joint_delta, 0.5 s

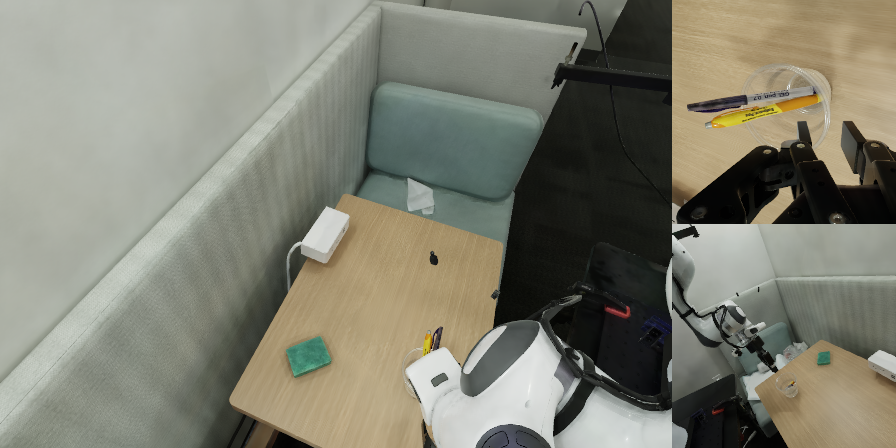R joints 60 35 -20 -138 -41 158 65, 354 215 121, 16 -41 -90, -24 87 -44, 29. Camera 410 490 796, 33 -57 -75, -83 -55 5

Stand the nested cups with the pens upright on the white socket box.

R475510527517518488458501
